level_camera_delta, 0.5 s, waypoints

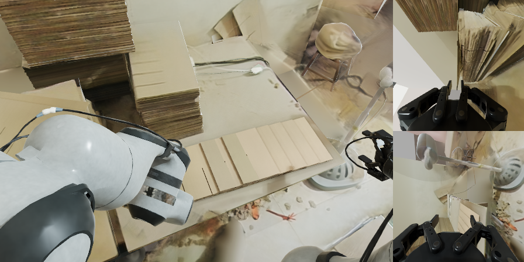R 517 798 539, -32 40 86, 13 91 -38, 89. L -348 696 404, -94 -3 35, -3 100 3, 30. Camera 929, 0 80 59, 100 0 0

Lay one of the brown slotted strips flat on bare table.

R500500500499501499501 L482500502497501497470
